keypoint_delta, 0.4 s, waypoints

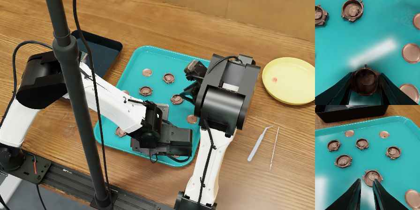R 79 932 721, -70 56 43, 54 3 84, 14. L -7 972 594, 7 82 56, 99 1 -14, 37. Camera 999, 0 81 59, 100 0 0

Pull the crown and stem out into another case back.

R500500500498500496502500504 L471454533526500474557500500
